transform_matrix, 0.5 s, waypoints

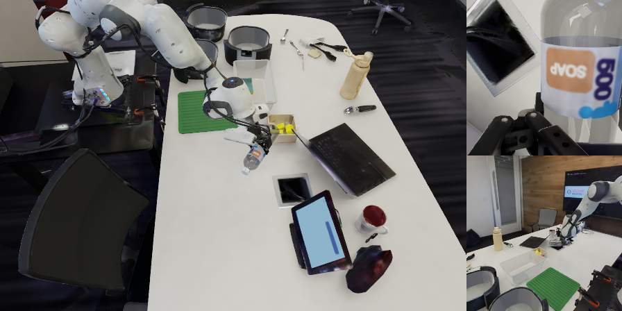R 641 -379 139, 31 -23 -92, -70 60 -38, 65. Camera 443 -1034 1120, 7 55 -83, 99 -13 0
matrix: -0.641 -0.704 0.306 0.641 -0.767 0.599 -0.230 -0.379 -0.022 -0.382 -0.924 0.139; gripper: 0.065

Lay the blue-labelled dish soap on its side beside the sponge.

matrix: -0.405 -0.826 0.392 0.676 -0.914 0.379 -0.145 -0.169 -0.029 -0.418 -0.908 0.192; gripper: 0.025
